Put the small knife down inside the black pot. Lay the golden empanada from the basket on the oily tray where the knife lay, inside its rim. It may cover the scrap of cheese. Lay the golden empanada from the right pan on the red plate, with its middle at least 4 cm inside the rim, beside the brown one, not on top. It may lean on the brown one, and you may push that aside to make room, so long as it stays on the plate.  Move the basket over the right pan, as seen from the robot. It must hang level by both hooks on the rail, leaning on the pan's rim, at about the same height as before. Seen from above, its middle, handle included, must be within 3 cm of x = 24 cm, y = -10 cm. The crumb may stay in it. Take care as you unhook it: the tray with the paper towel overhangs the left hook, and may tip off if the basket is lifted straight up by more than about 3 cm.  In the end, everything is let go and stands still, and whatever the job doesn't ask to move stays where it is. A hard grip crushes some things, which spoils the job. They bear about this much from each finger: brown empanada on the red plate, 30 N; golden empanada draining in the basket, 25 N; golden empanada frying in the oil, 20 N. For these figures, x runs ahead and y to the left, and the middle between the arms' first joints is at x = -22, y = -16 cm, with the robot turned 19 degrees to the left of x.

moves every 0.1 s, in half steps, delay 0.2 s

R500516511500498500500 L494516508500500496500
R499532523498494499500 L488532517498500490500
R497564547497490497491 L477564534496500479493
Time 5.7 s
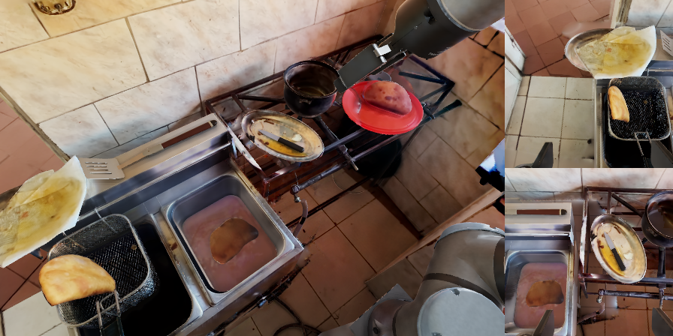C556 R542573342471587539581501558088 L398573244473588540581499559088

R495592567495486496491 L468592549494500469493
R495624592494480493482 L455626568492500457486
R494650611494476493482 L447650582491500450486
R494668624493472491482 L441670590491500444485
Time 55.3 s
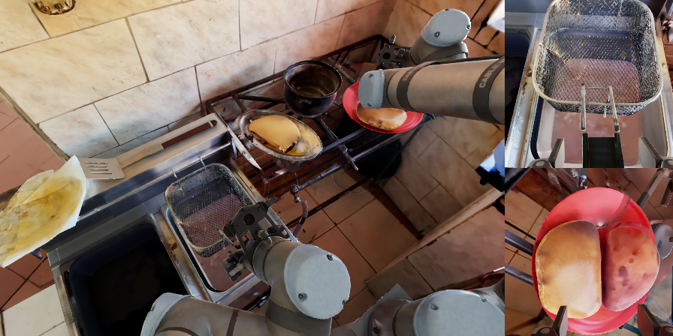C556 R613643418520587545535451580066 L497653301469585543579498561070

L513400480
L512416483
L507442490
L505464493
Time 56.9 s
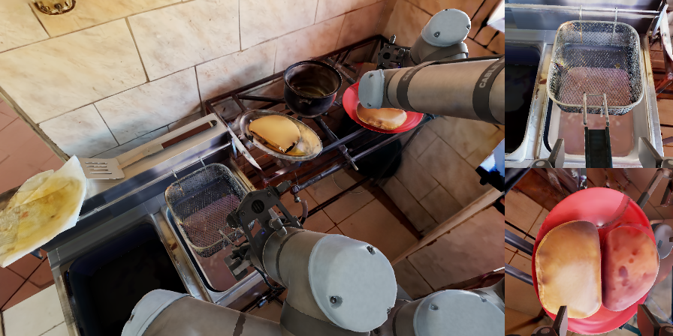C556 R613642418520587545535451580066 L500634297469585543579498561070

hold
hold
hold
hold
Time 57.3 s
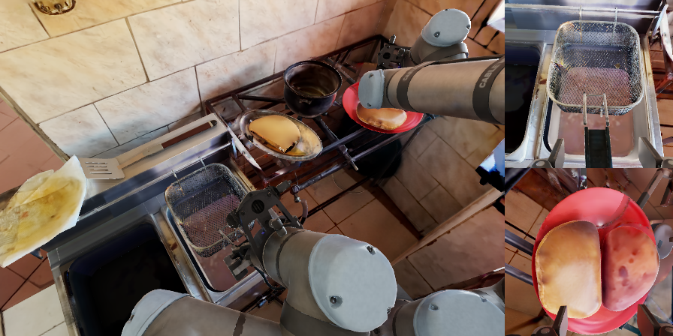C556 R613642418520587545535451580066 L500634297469585543579498561070

hold
hold
hold
hold
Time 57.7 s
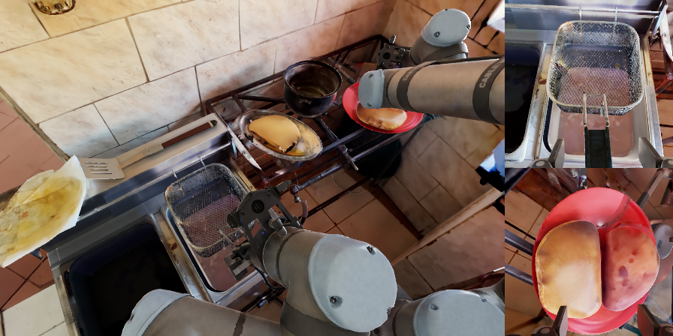C556 R613642418520587545535451580066 L500634297469585543579498561070

done
